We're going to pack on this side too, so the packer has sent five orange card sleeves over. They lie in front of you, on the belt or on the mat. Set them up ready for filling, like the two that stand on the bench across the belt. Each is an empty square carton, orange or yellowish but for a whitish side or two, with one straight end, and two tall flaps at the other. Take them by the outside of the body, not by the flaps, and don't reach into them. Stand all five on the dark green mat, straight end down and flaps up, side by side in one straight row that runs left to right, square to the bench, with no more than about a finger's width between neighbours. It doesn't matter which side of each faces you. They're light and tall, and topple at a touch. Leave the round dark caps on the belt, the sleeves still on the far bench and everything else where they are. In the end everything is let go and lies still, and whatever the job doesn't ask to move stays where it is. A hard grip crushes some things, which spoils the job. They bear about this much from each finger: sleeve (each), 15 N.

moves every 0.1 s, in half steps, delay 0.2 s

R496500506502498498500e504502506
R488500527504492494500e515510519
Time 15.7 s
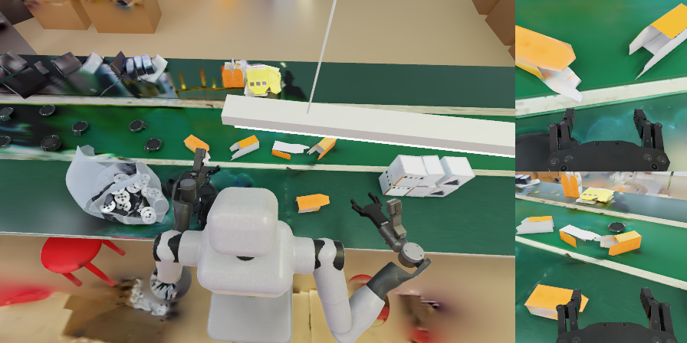C560 R605728350469526591594496533072e572739240 L443765411517558580598500479073e416756286

R476498556507484489500e533520542
R462492581513476483500e549524563
R449486598514468475500e560524582
R438480609516464467500e572518599
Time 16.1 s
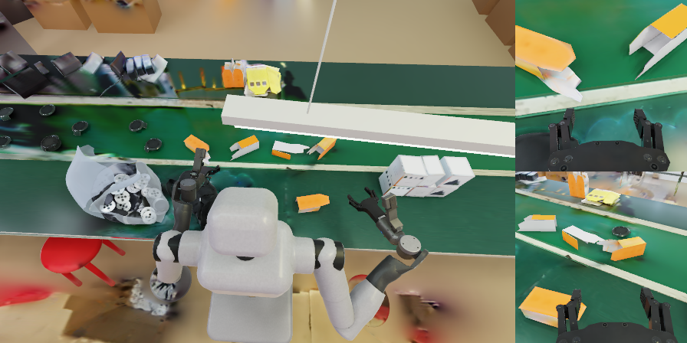C560 R599728362460525588588484545072e579742250 L443765411517558580598500479073e416756286

R432474615517462459500e576506609
R432472615516462451500e579490616
R438470609516462441500e581472618
R453470600515466433500e577454613
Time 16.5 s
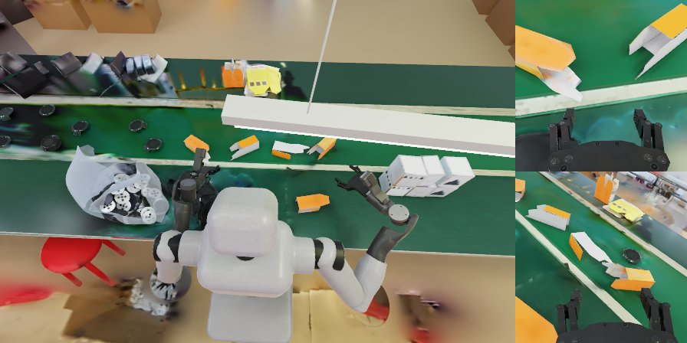C560 R588724383448530580567457560072e592742267 L443765411517558580598500479073e416756286

R475470588513472429500e572436601
R500472576511478427500e567424585
R527472564509484427500e557416568
R552472550505490429500e550414550
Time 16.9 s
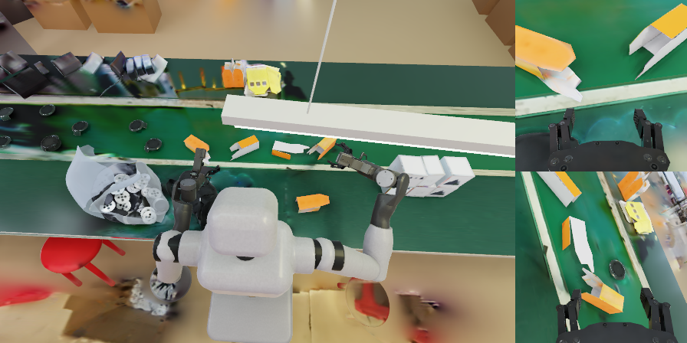C560 R583719403455552572517425564072e608729288 L443765411517558580598500479073e416756286

R571470537503498434500e541418533
R578470526502502444500e531428518
R573472515501502454500e523442508
R561476507499504466500e516456503
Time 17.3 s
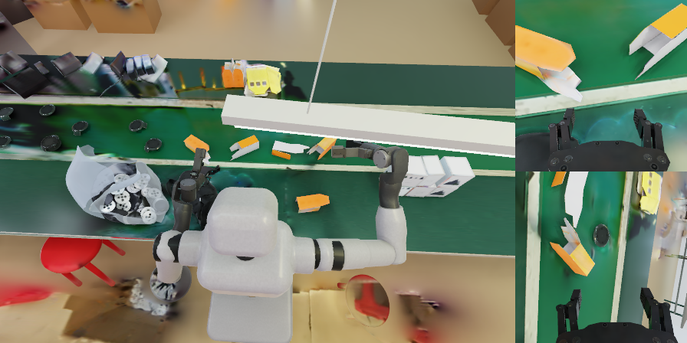C560 R596714410478565573484424563072e615716295 L443765411517558580598500479073e416756286

R538484503499504482500e508474501
R516494501499502492500e504490500
R504498500
hold
